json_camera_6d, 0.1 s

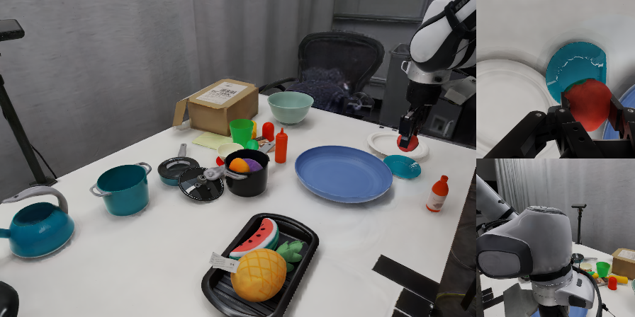R 460 -47 831, 1 86 51, -74 35 -57, 41. Camera 500, -2 -85 -53
{"arm": {"position": [0.460, -0.047, 0.831], "rotation": [0.674, 0.370, -0.639, -0.738, 0.355, -0.574], "gripper": 0.041}}

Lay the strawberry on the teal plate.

{"arm": {"position": [0.462, -0.015, 0.852], "rotation": [0.678, 0.375, -0.633, -0.735, 0.366, -0.571], "gripper": 0.001}}
